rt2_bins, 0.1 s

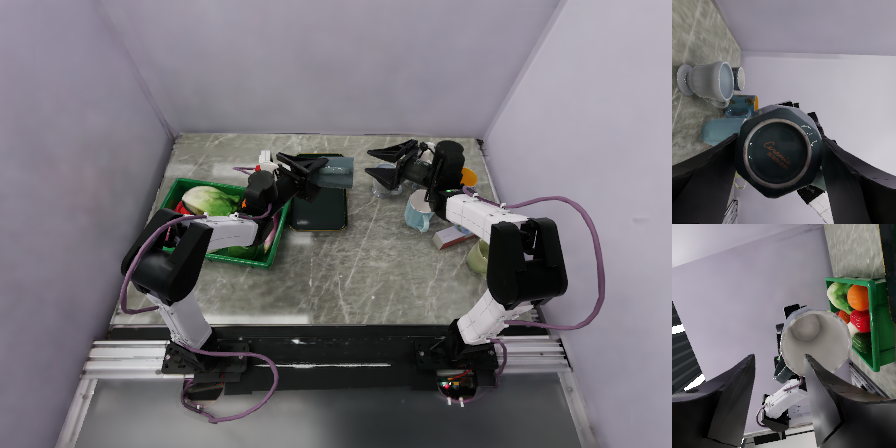R 425 -106 259, 61 78 -14, -26 3 -97, 50. L 425 24 221, 79 -61 -3, 2 -1 100, 78. Camera -124 9 863, 51 -3 -86, -2 -100 2

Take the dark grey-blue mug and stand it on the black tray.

0 129 137 129 128 128 128 110 128 128 128 128 128 128 148
